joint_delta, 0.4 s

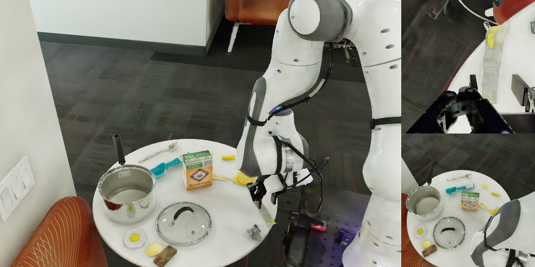R joints -33 33 4 -152 32 186 -13, 298 -217 44, 0 0 -100, 77 63 0, 47. Camera 188 701 973, 27 -76 -59, -94 -33 0

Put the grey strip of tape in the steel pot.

R489537512522502517513500
